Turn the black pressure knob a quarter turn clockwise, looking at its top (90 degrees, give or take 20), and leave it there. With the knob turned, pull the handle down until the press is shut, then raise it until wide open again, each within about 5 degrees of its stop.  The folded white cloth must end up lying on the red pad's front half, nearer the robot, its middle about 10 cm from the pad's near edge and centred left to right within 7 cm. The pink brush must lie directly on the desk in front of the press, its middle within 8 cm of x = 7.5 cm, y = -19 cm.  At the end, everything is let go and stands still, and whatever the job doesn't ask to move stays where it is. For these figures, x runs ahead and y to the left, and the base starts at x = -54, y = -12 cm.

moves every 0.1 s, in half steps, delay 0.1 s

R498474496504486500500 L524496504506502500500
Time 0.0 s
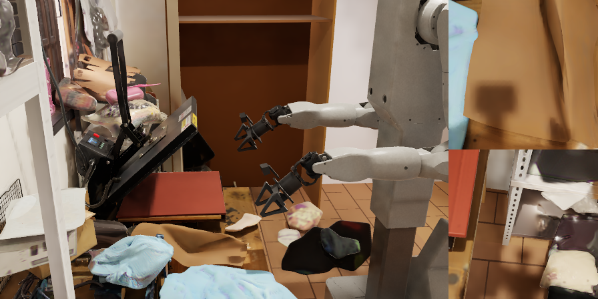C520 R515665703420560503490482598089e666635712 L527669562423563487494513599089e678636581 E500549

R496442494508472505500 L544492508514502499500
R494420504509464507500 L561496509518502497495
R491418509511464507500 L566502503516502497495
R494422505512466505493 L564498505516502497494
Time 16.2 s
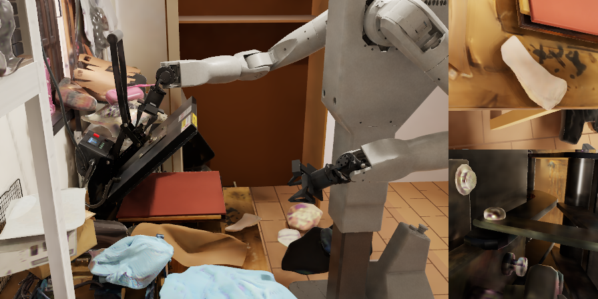C520 R424628638456588483412454491029e535586712 L550657567429557543509447584055e696610554 E500549

R496504500
R496504500
R496504502
R496504502
R496504502
R496504502
R496504502
R496504502
R496504502510512503490
R496504502520522504490
R494502502524526504490
R494502502522526502490
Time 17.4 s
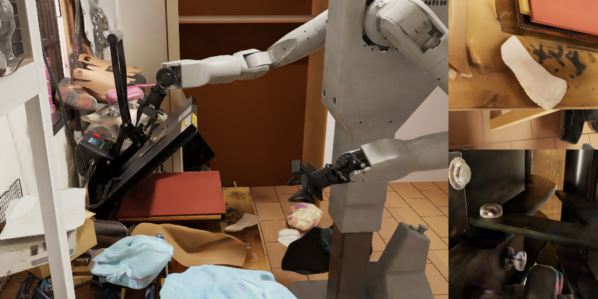C520 R424628638453588497412453496029e533585708 L550657567430557543509447584055e696610554 E500549

R494504502522526502490
R494504502522528502490
R494504504522526502490e489492441
R494506502522526502490e491494435
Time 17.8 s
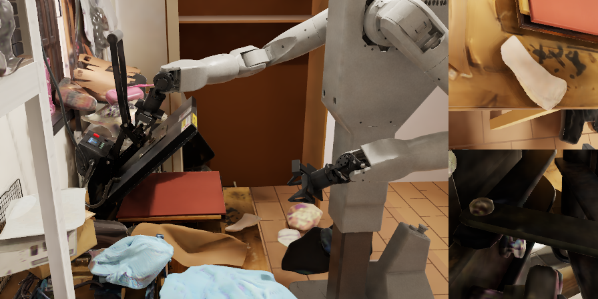C520 R424628638454586520412452504029e530582699 L550657567430557543509447584055e696610554 E500549

R494508502522526502490
R494506498520526502490
R498512500520526502490
R502514494520526500490e530528378
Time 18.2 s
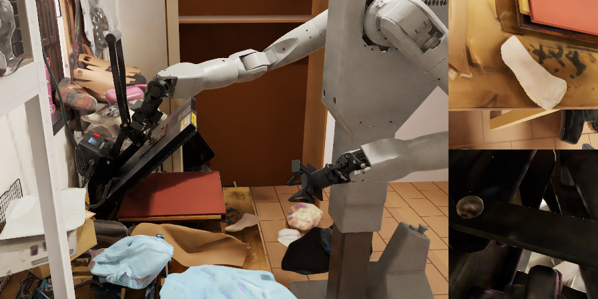C520 R423628638458582540414451511029e531584684 L550657567430557543509447584055e696610554 E500549

R502514494512518501490e521514415
R503514492504508500490e509506457
R498510498
R498510500
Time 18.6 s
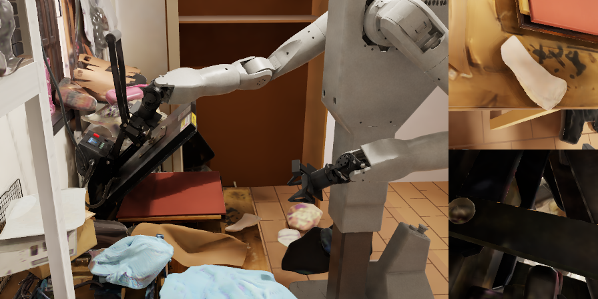C520 R423628638461578549415449514029e534586673 L550657567430557543509447584055e696610554 E500549

R498510504
R498510506
R498510504
R498510504
R498510504
R498510504
R498510504
R498510504
R498510504
R498510502498502500514
R498510502498502500514
R498510504498502500513
R498500504
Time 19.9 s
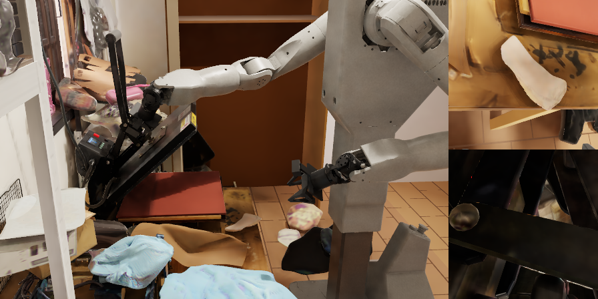C520 R423630639461578549415449513041e534586673 L550657567430557543509447584055e696610554 E500549

R498496502
R498496498
R498496498
R514466481
R529438466
